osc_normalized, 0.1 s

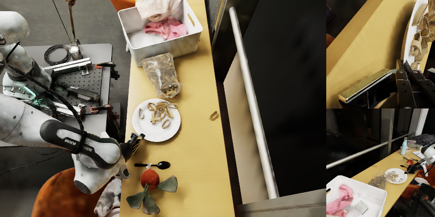R 518 -257 26, 49 71 -51, 29 42 86, 4. Camera 618 -590 956, 0 46 -89, 100 0 0

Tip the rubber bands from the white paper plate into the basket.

[-0.024, -0.035, 0.006, 0.014, -0.009, -0.002, 0.99]
